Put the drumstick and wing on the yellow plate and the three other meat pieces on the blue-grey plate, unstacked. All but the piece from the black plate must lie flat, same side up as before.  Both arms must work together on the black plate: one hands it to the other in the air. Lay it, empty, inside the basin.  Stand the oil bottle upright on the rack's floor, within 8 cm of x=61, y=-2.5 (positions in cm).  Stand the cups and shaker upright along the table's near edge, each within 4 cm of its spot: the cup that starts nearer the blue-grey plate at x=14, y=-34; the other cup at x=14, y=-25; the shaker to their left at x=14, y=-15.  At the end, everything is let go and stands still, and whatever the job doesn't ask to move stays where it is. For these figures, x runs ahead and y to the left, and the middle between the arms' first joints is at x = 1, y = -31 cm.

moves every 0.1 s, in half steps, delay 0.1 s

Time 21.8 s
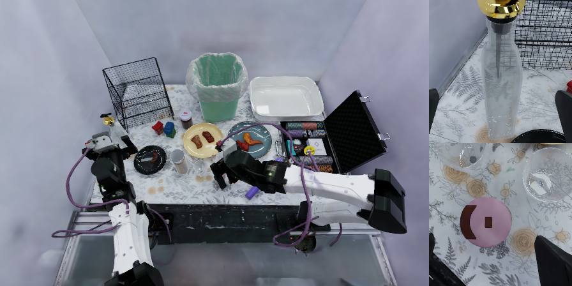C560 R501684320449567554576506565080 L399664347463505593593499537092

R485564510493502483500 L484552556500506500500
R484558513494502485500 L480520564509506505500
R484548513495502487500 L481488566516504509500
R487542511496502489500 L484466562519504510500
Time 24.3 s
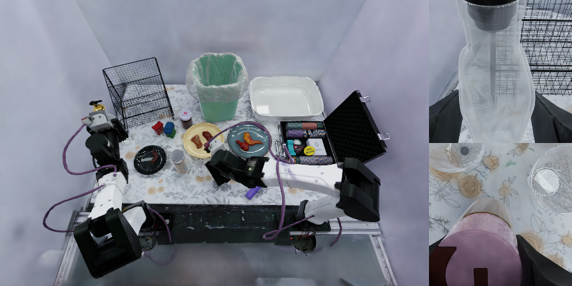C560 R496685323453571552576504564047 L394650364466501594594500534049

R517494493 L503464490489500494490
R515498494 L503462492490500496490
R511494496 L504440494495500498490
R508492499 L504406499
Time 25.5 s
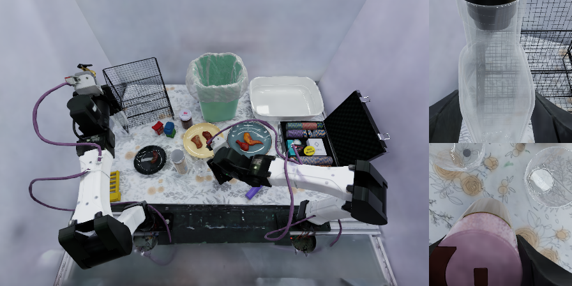C560 R498685322455573551577503564047 L400629376469510594595500531049

L522460573507492502490
L519454570511490500490
L517448571513490501490
L517444571515490500490
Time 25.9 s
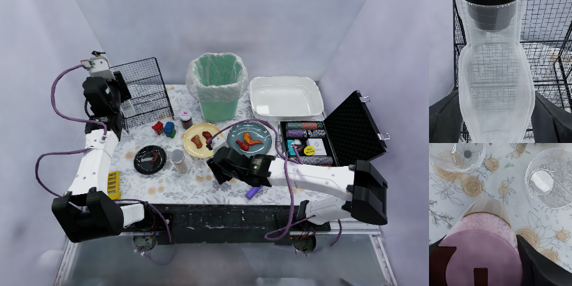C560 R498684322454573551577503564047 L405629389469514594595502531049

L521438574515492500490
L521436574517492500490
L521438575517492500490
L522444573514492499490
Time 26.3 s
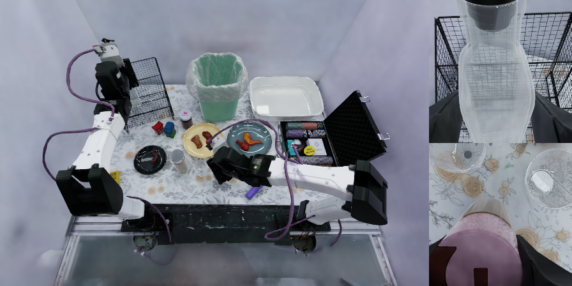C560 R498684322454573551577503564047 L410626402468513594595503532049

L523454575514492499490
L522460573512494497490
L520468567512494497490
L519470559510494498490
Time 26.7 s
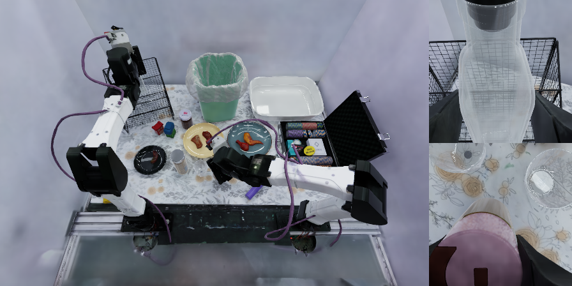C560 R498684322454573551577503564047 L415625416467511594595503532049

L510470535510494498490
L509470529509494496490
L507470523509494496490
L506468526509494496490
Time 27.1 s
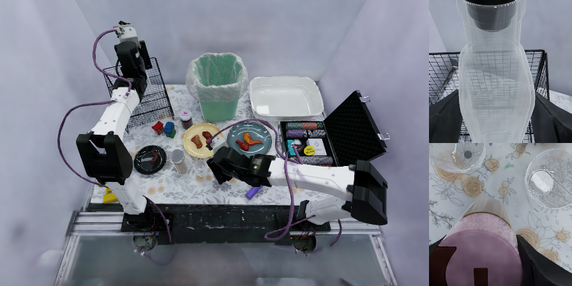C560 R498684322454573551577503564047 L418625423466511594594504533049

L505472517509496496490
L507478512507496497490
L504476509507496497490
L504472511509496496490
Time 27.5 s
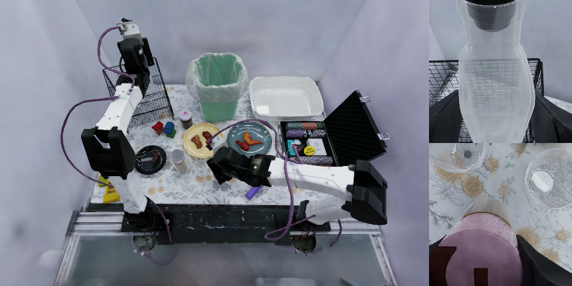C560 R498685322454573551577503564047 L419626427466510593594504534049

L504470511509496496490
L504472509509498496490
L504472509509498496490
L503472507507498497490
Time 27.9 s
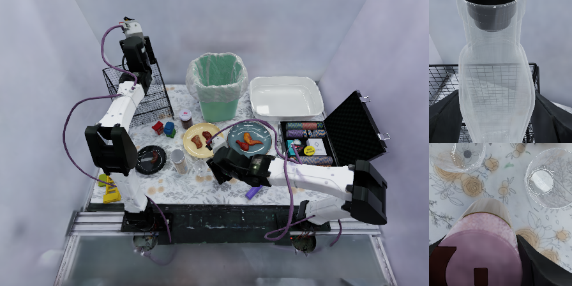C560 R498685322454573551577503564047 L420627430466510593594504534049

L503470503507496497490
L502468499507496497490
L500468494507498497490
L497470493509498496490
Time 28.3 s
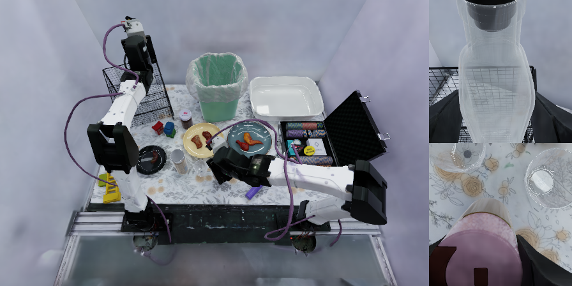C560 R498685322454573551577503564047 L421627431466510593594504534049

L497470493509498496490
L497470493509498496490
L497472493507498497490
L497472493507498497490
L497472493507498497490
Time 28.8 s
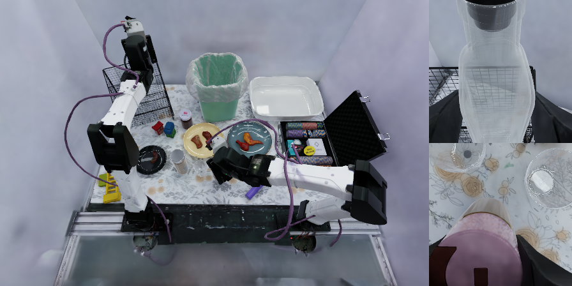C560 R498685322454573551577503564047 L421626431465510593594503535049

L500474494507498497490
L500476494506500500490
L500478494
L498480494
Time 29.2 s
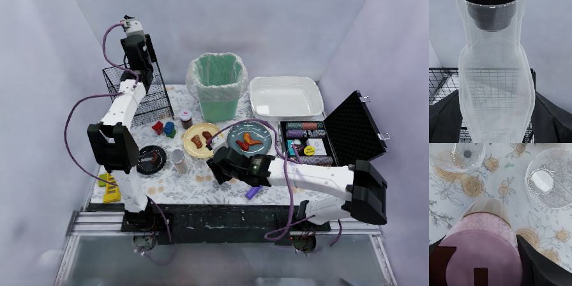C560 R498685322454573551577503564047 L420626431465509593594502535049

L500480494
L502480495
L502482495
L501488497
hold
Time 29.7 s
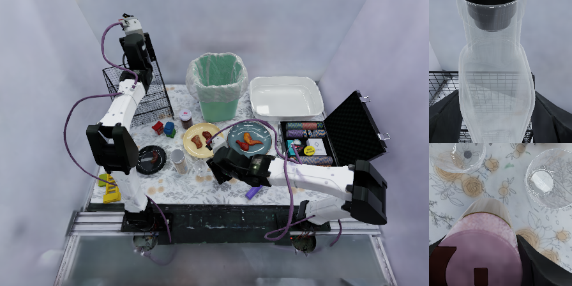C560 R498685322454573551577503564047 L420623430465507593594501535049

L501504502
L501508504
L501510504
L501508502
L501508502
L499508503
L501508502
L501508502
L501508502
R507504474 L506526500493508498490
R513508447501498502490 L512544497488516498490
R490512437500496500490 L513562499488516498490
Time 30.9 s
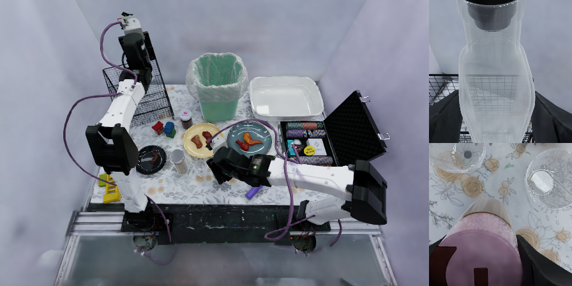C560 R497684321454573551576503564047 L421622430467507594594500533049

R469516433500496500490 L510578498488514498490
R446516450 L500584500493506498490
R431518467499502498490 L494576500
R419512481 L491572499
